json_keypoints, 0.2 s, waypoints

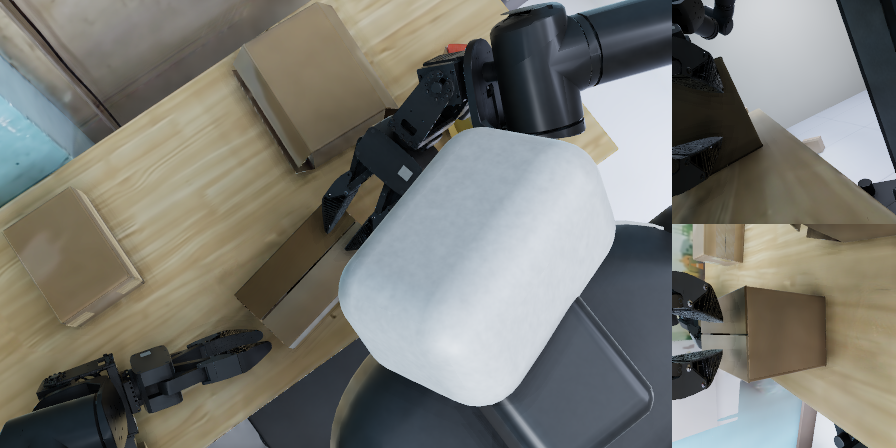R 230 -4 140, -17 71 -69, -98 -18 6, 27. L 191 158 61, -28 -94 -21, 43 7 -90, 45. Camera 107 97 1159, 13 -10 -99, -60 -80 0
{"right": {"points": [250.6, -88.8, 223.0, 253.6, 0.1, 139.1, 207.2, -8.4, 141.8]}, "left": {"points": [225.3, 270.0, 86.4, 205.4, 160.1, 31.9, 177.4, 155.4, 89.9]}}

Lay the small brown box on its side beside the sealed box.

{"right": {"points": [272.8, -110.3, 240.3, 271.2, -27.1, 148.1, 209.6, -37.4, 162.1]}, "left": {"points": [227.2, 268.6, 83.1, 204.9, 157.9, 31.6, 179.9, 154.1, 90.0]}}
